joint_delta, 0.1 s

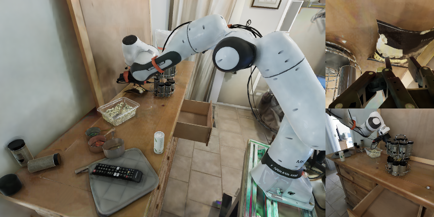R joints 1 45 -10 -72 -26 132 81, 810 -162 97, 25 -45 -86, 93 37 7, 31. Camera 238 597 515, 38 -76 -54, -88 -48 5

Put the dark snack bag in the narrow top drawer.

R523623436661444439537501
